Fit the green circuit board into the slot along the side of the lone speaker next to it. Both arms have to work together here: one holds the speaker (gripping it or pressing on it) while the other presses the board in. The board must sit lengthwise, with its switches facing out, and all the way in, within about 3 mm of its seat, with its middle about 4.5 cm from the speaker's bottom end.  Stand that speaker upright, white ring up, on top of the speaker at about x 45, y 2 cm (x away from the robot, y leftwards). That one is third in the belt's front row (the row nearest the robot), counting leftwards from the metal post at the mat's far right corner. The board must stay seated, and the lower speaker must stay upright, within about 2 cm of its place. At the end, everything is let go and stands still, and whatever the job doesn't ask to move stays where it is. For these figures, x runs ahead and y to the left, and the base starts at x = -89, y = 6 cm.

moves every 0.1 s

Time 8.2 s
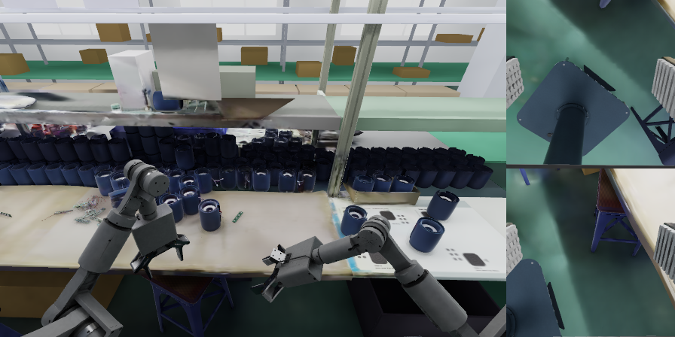C533 R504658347436573524535500594082e609631289 L440658353500600500577501564081e418622303 E500534

B518498500
B518497500
B518497500
B518497500
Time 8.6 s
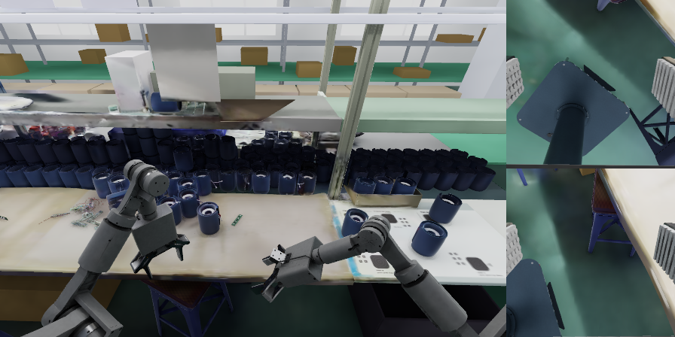C533 R503655350436573524535500594082e608628292 L439655356500600500577501564081e417619305 E500534

B518497500
B518498500
B518498500
B518498500
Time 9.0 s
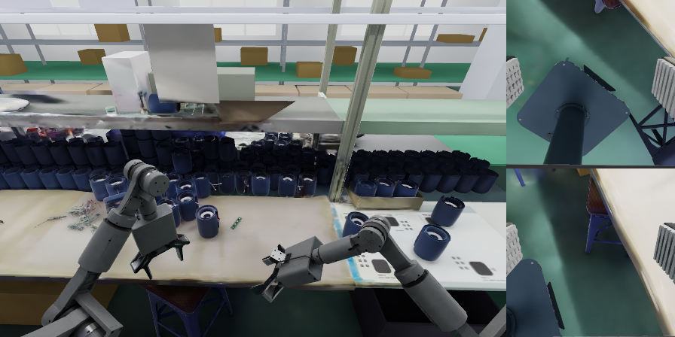C533 R501652346436573525536500593082e605626287 L436653353500600500577501563081e414617303 E500534

B518497500
B518497500
B518497500
B518497500
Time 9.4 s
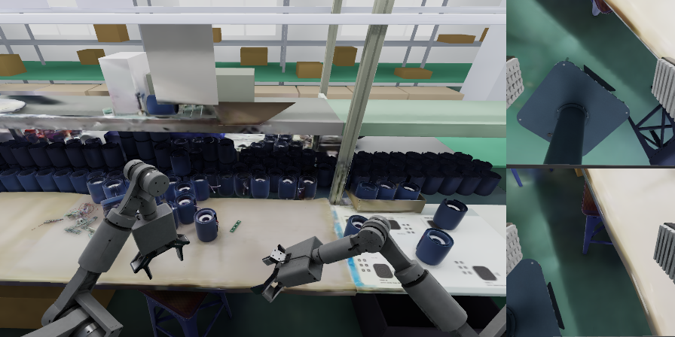C533 R502652350436573524536500593082e607626291 L438653356500600500577501564081e416617306 E500534

B518497500
B518497500
B518498500
B518498500
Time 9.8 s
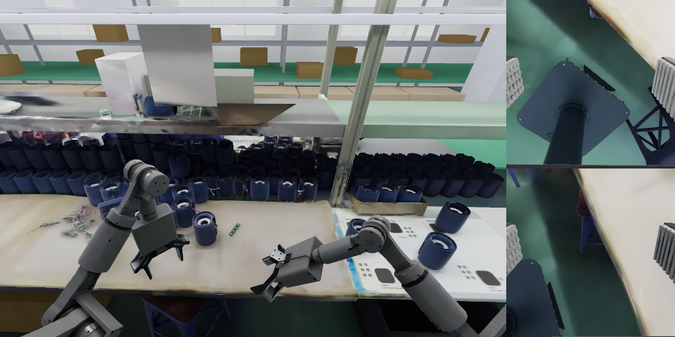C533 R506654349436573524535500594082e611628291 L442655355500600500577501564081e420619304 E500534

B518498500
B518497500
B518497500
B518497500
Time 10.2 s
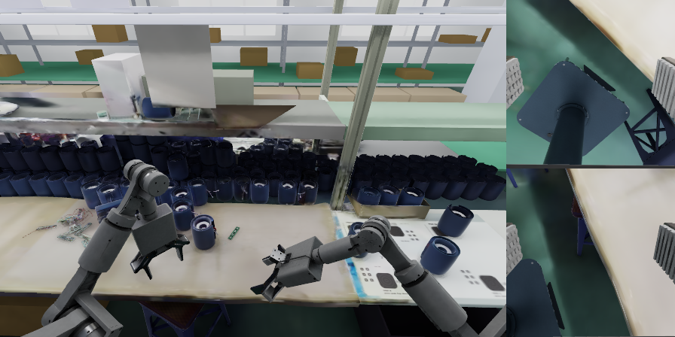C533 R501652351437573525538500593082e605626290 L437653358500600500578501562081e415617308 E500534

B518497500
B518498500
B518498500
B518498500
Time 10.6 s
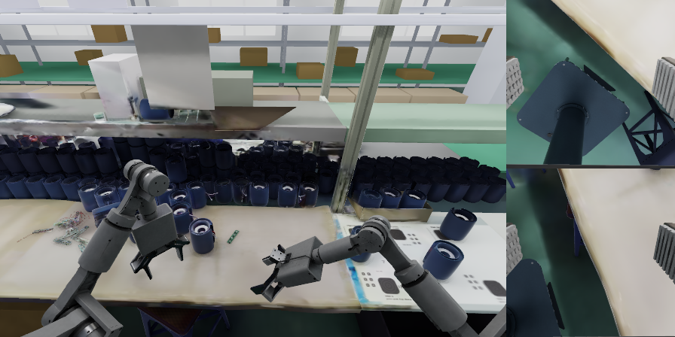C533 R502653348436573524536500593082e606627290 L437654354500600500577501564081e416618304 E500534

B518497500
B518497500
B518497500
B518497500
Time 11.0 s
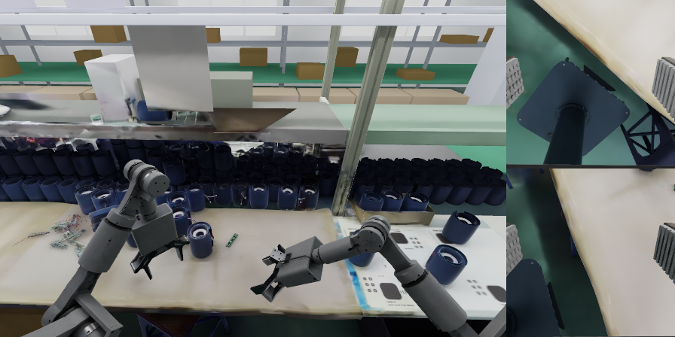C534 R503652348436573524536500593082e607625289 L439653354500600500577501564081e417616304 E500534

B518497500
B518497500
B518498500
B518498500
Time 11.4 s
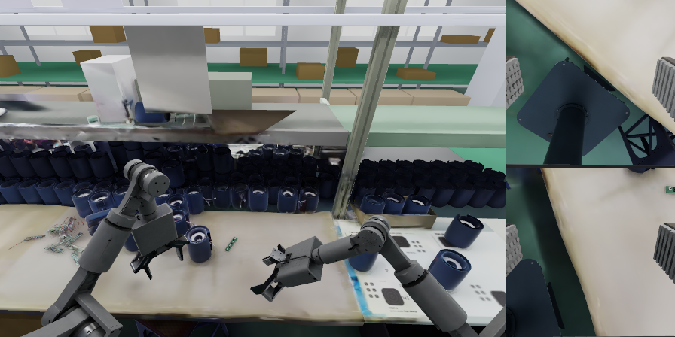C533 R502654350436573524536500593082e606627291 L438655356500600500577501564081e416618306 E500534

B518498500
B518497500
B518497500
B518497500
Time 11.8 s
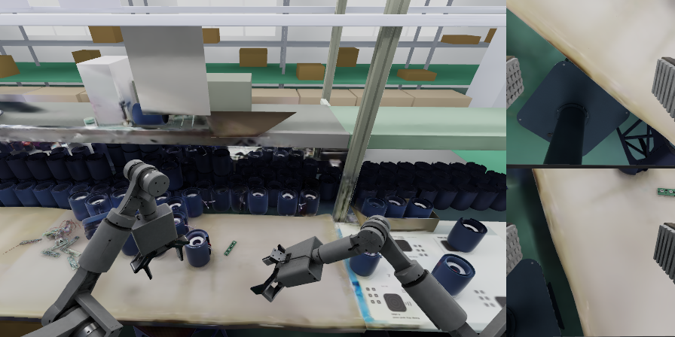C533 R501653348437573526538500593082e604626287 L437653356499600500579501562081e415617306 E500534

B518497500
B518498500
B518498500
B518498500
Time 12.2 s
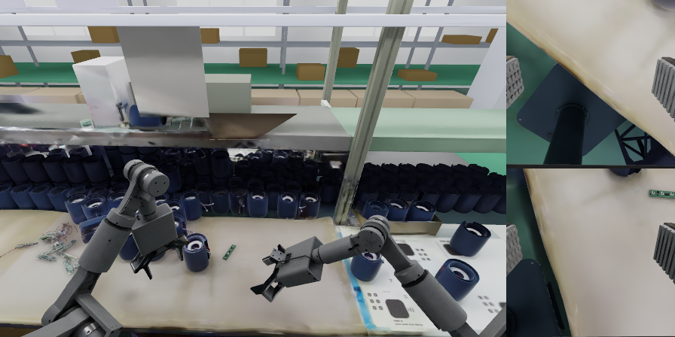C532 R501654347436573524536500593082e605627288 L437654353500600500577501564081e415618303 E500534

B518497500
B518497500
B518497500
B518497500
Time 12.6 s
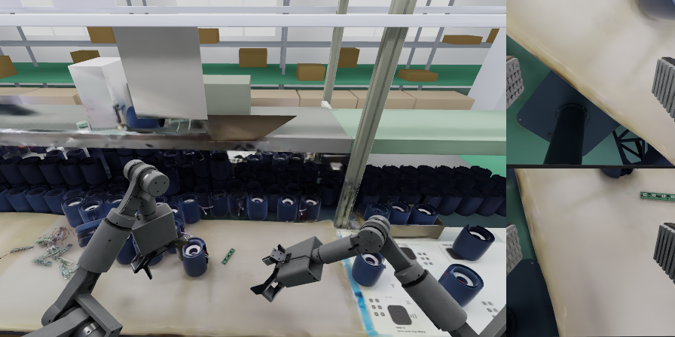C533 R500651351436573524536500593082e605625293 L436652357500600500577501564081e415615307 E500534

B518498500
B518498500
B518498500
B518497500
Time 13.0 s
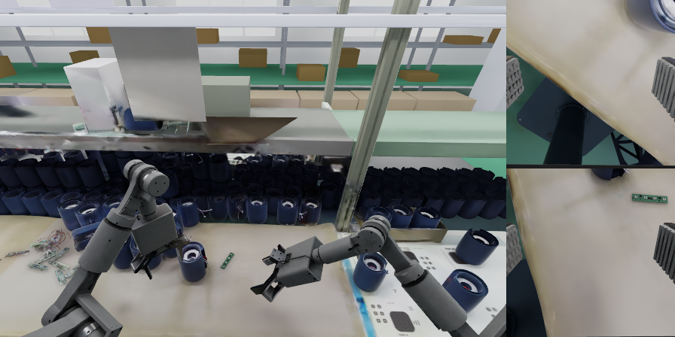C532 R502649352436573524536500593082e606623294 L438650359500600500577501564081e416614309 E500534

B518497500
B518497500
B518497500
B518497500
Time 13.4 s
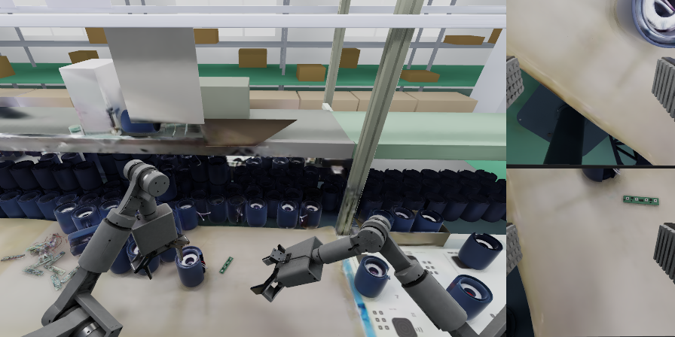C533 R505654350436573524535500594082e610627292 L441655356500600500577501564081e419618306 E500534

B518497500
B518498500
B518498500
B518498500
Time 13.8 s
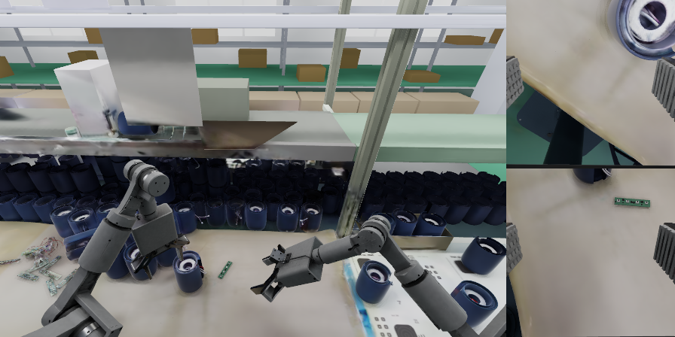C532 R504650349436573523535500594082e610624291 L440651354500600500576501565081e419615304 E500534

B518497500
B518497500
B518497500
B518497500
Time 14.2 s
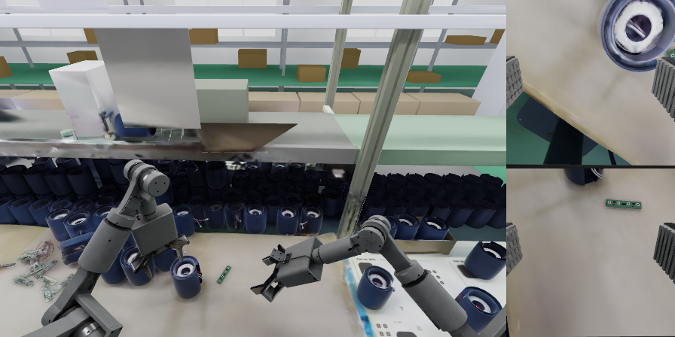C533 R500652351436573524535500594082e604626293 L436653357500600500577501564081e414616307 E500534

B518498500
B514498500
B509499500
hold
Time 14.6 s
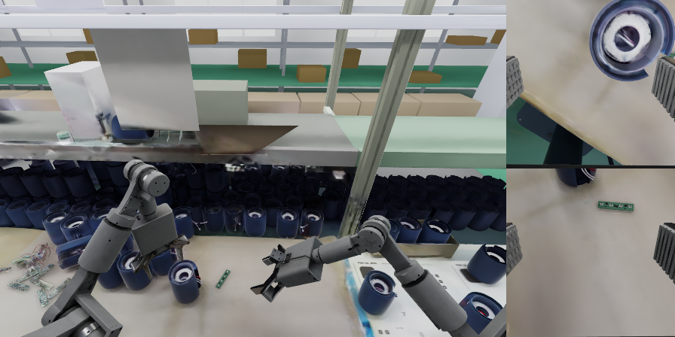C533 R508657348436573524536500593082e612630290 L444658354500600500577501564081e422621304 E500534

hold
hold
hold
L501513505500500500460
L502527509500500500460
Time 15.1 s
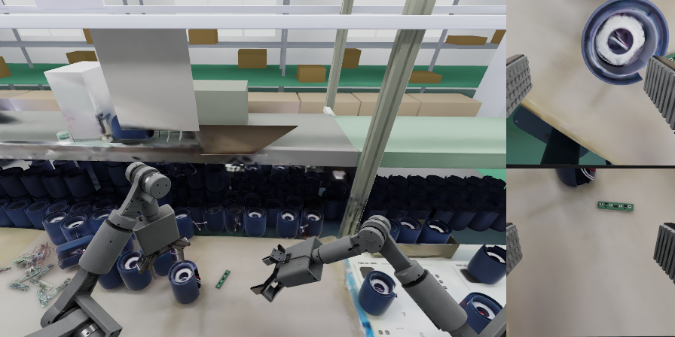C533 R508657348436573524536500593082e612630289 L445661356501600500577499564063e421622303 E500534

L500533505500499500468
L500533504500499500487e478506495
L500527501499500501505e476503499
L498519500500501501506
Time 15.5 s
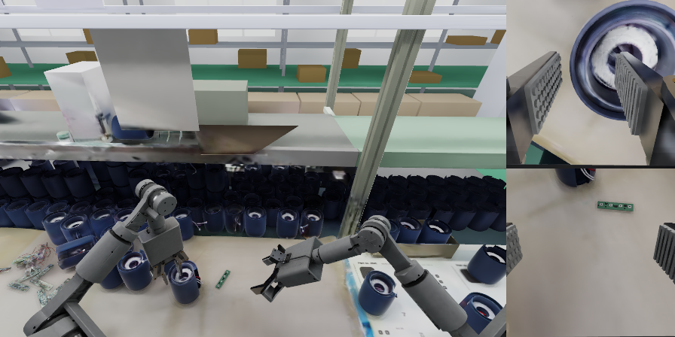C533 R508657348436573524536500593082e612630290 L445674358500600501576500565037e415624301 E500534

L498510500500500500463
L499503499500500500463
L500500500500500500473
L500500500500500500485
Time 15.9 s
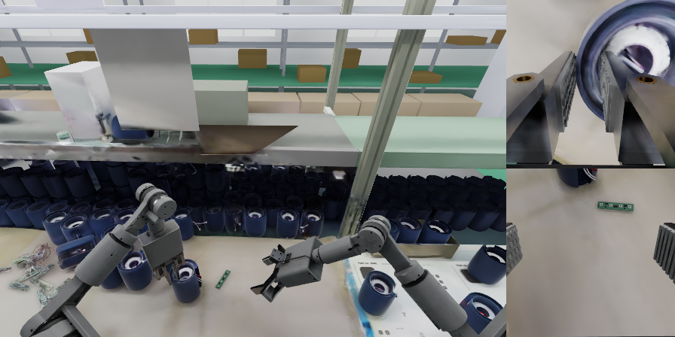C533 R508657348436573524536500593082e612630289 L444675358500600500576500565016e413625301 E500534

L500500500500500500485
L500500500500500500485
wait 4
L498496503500511500490
L497493505500521500490
L496494508500529500490
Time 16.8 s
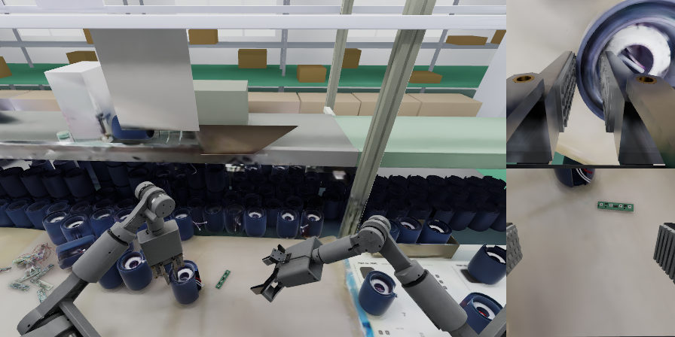C533 R508657348436573524536500593082e612630290 L443675358500600499589501546016e410623303 E500534

L495495511501535501490e474486519
L495496512501536501490e473484520
Re506497504 L494497513500536501490
Re507497505 L498496513500536500490
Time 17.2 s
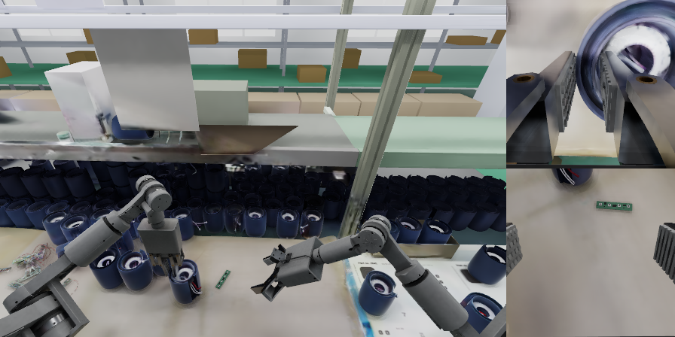C533 R508657348436573524537501593082e613630290 L442674362500600499600500498016e402618309 E500534

L500496512501536500490
L502497512501535501490
L503499511500535501490
L506500510500536500490
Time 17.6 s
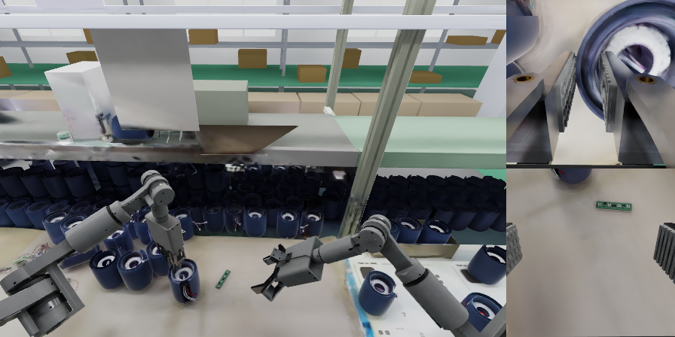C533 R508657348436573524536500593082e614630290 L444673367500600499580500440016e399612316 E500534

L506501509500536500490
L507502508500536500490
Re506497505 L508502507501536500490
Re507496505 L509502505501536501490
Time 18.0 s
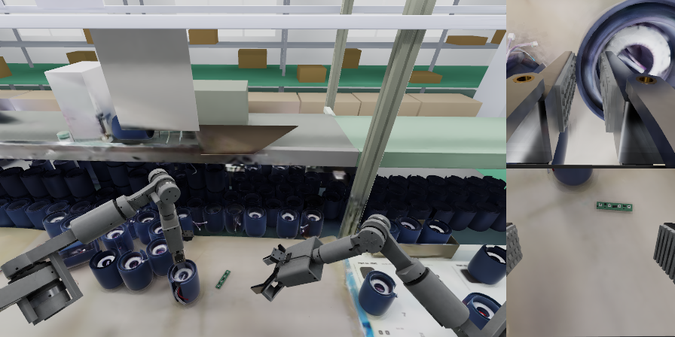C533 R508657348436573524536501593082e615629291 L448674370500600500534500406016e399607320 E500534

L510503504500536501490
L506504502500520500490
L501506501500505500490
L500504500500501500525
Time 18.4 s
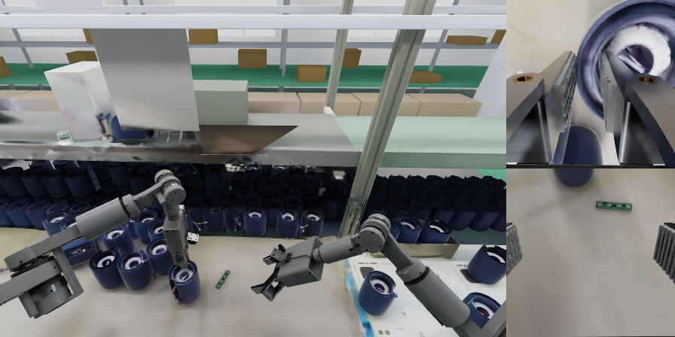C533 R508657348436573524536500593082e615629292 L450675371500600500509500400017e399605322 E500534

L500501500500500500525
L500500500500500500523
L500500500500500500509
hold
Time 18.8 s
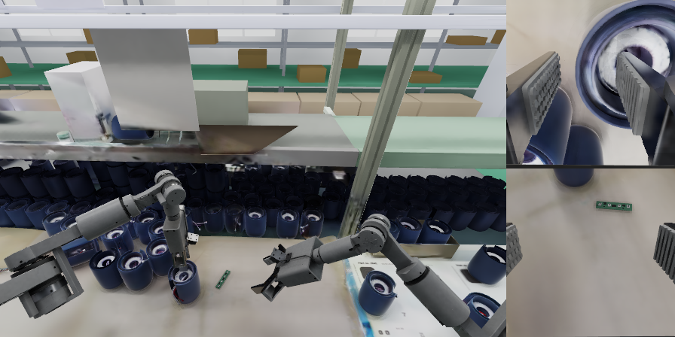C533 R508657348436573524536500593082e615629292 L450675372500600500509500400038e399605322 E500534

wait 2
L498488499
L497476499
L485467497501491499500
Re506497505 L474461494503482497500
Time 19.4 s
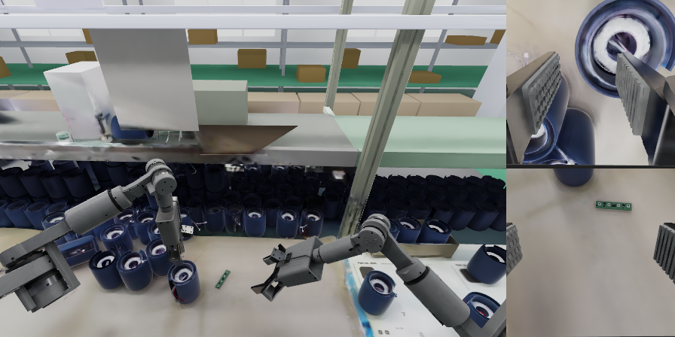C533 R508657348436573525537501593082e615629292 L446664370501600501518501402038e395604322 E500534

Re507496505 L467471493505475495500
L461484491505469494500
R484500505 L461491489505467494500
R467500510 L461496489505467495500e477523468
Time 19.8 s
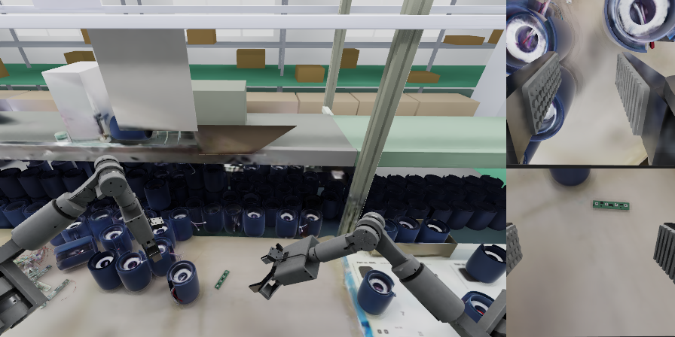C533 R505658350437574525537500593082e612628295 L430657367506599511562505421038e381610312 E500534

R452498514 L462499489505468494500e481523465
R443497517 L462502488504467494500
R440496517 L460505487504469495500
R441496516 L460506488504471495500
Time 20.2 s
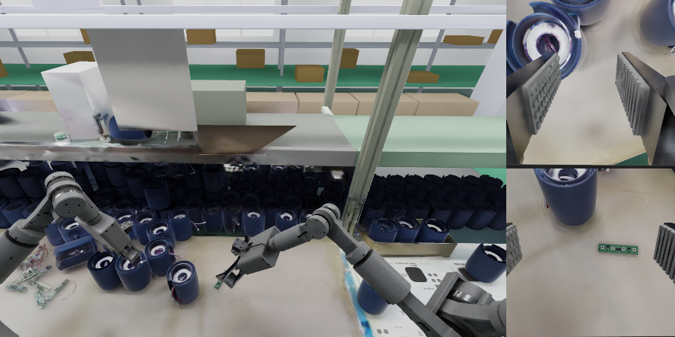C533 R481657357437574524537501593082e592623301 L413657362506597521591503460038e373619298 E500534

R446496515e463476525 L463506489503477496500
R454496513500499501500e472474525 L470506490502485497500
R465496513 L484504494501493499500
R474499510 L495502498
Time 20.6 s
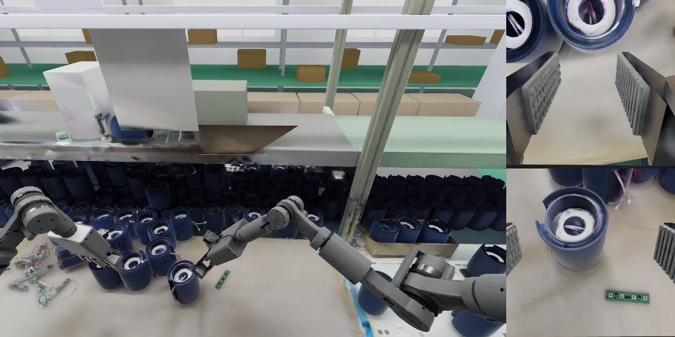C533 R463657362436573523536502593082e579615308 L403660358505597525598501478038e368622288 E500534

R486498505e493488511
R497498502e503492509
R502500503
R502500502
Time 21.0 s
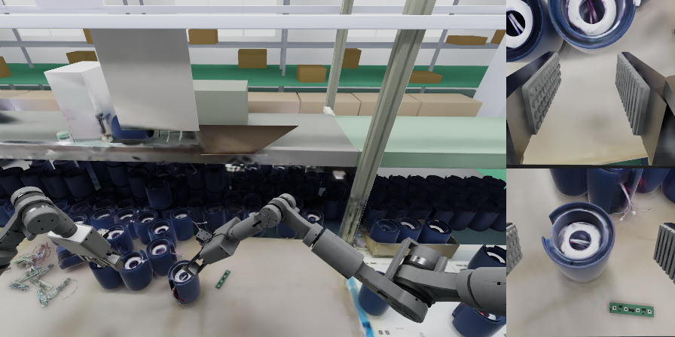C533 R460656362435573523535501594082e577613310 L403660358505597525598501478038e368622288 E500534

R501500502
hold
hold
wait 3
R501500495 B505499500
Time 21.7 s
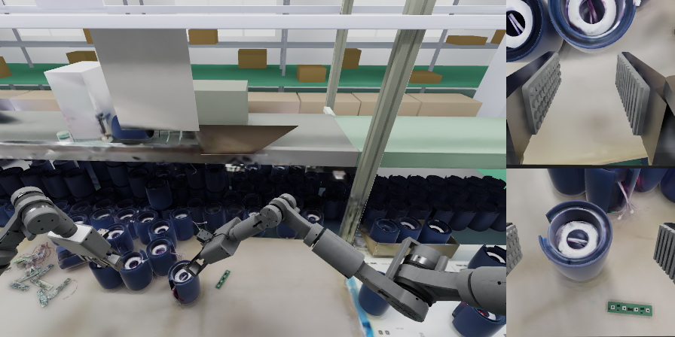C533 R460656363436573524536501593082e577613311 L403660359505597525598501478038e368622288 E500534

R501500490 B510499500
R499499489 B515499501
R499500488 B518499500
R500500488 B518500500
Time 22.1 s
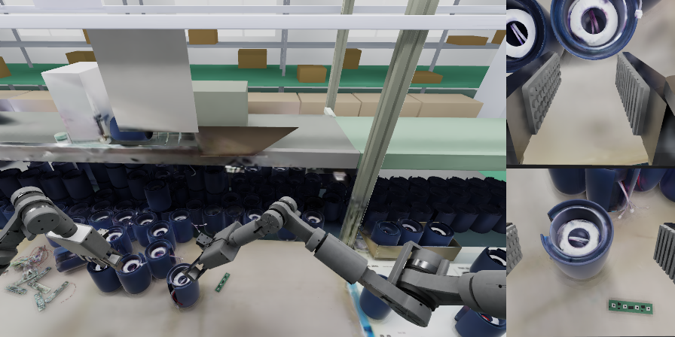C532 R455652357436573524536501593082e572611307 L397656357505597525598501478038e362618286 E500534

R500500488 B518500500
R500500488 B518500500
R500501488 B518500500
R500501488 B519500500
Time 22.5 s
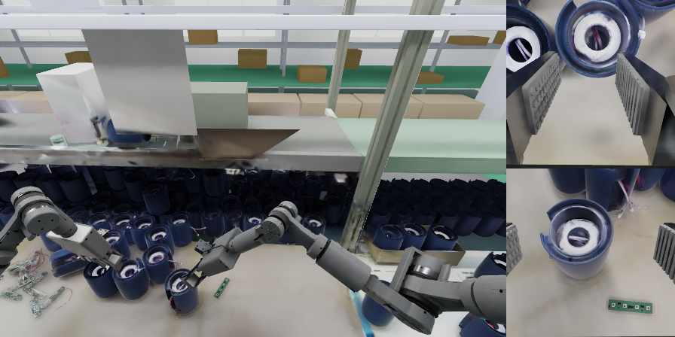C533 R456655354436573525537501593082e573615306 L398659359505597525597501477038e362621288 E500534

R500500493 B514500500
R500500498 B508500500
hold
hold
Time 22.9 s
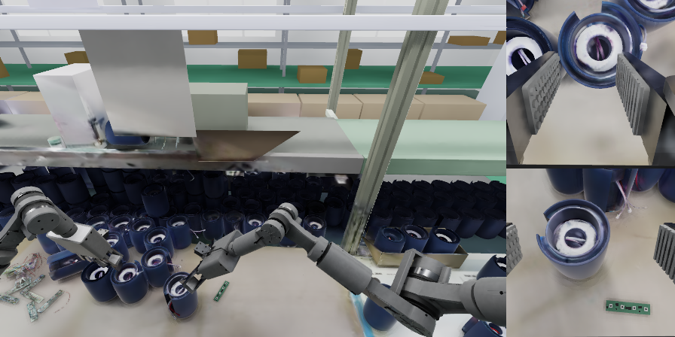C533 R459655349436573524536501593082e577616303 L401659355505597525598501478038e366621284 E500534

hold
R494509506500499500460
R488519512501499500460
R486525513500500499467
R485527512500500499487e490486512
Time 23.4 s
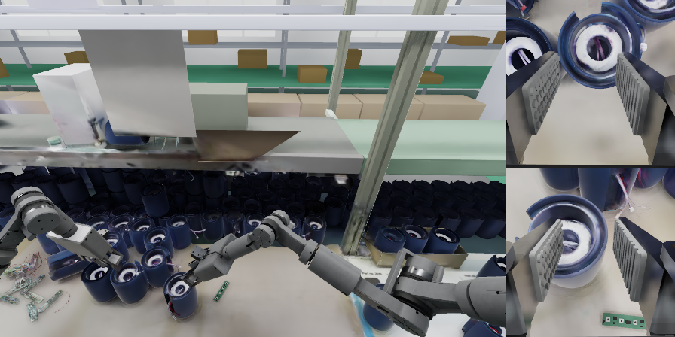C533 R455663352436573524535500594034e574615302 L401659355505597525598501478038e366621284 E500534

R486526510500500500505e493485513
R490528509500500499505
R492522505
R494516502
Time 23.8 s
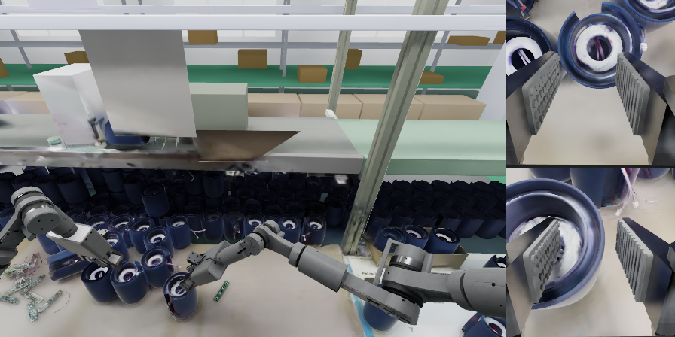C533 R450675356437574524535500594038e569611305 L401659355505597525598501478038e366621284 E500534

R496507501500500500462e498493506
R499501500500500500462e502494507
R500499501501499500473
R500500500500500500481
